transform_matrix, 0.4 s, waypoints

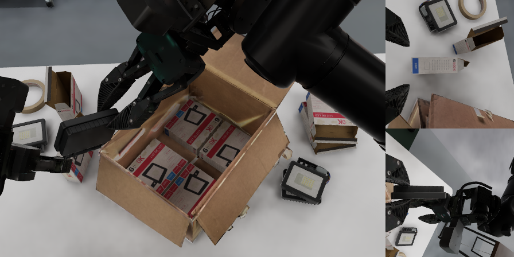R 451 74 361, -22 73 -64, 91 39 14, 22. L 495 229 155, 39 -15 -91, -36 -93 0, 62. Camera 156 -13 838, 48 -7 -88, -14 -99 0
right matrix: -0.359 0.908 -0.217 0.451 0.554 0.394 0.733 0.074 0.751 0.142 -0.644 0.361; gripper: 0.022
left matrix: 0.848 -0.356 0.393 0.495 -0.324 -0.935 -0.147 0.229 0.419 -0.003 -0.908 0.155; gripper: 0.062

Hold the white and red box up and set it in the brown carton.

right matrix: -0.361 0.907 -0.216 0.451 0.554 0.395 0.733 0.073 0.750 0.145 -0.646 0.362; gripper: 0.007
left matrix: 0.847 -0.356 0.395 0.524 -0.324 -0.935 -0.146 0.218 0.421 -0.004 -0.907 0.091
